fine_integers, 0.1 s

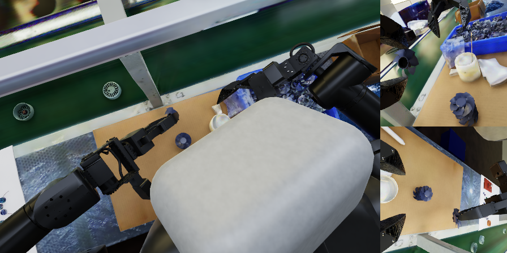R 245 -109 166, -14 80 -58, 98 17 0, 69. L 285 48 186, 37 -75 -55, 14 63 -77, 49. Camera 144 38 847, 14 -5 -99, -34 -94 0
24515,-10865,16611,-14799,-17701,-7634,6893,28542,4780,18618,-545,24594,-12040,4911

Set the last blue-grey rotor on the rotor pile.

24700,-9436,17731,-14066,-16813,-8481,6972,27742,4981,19588,-1432,23480,-14393,4528
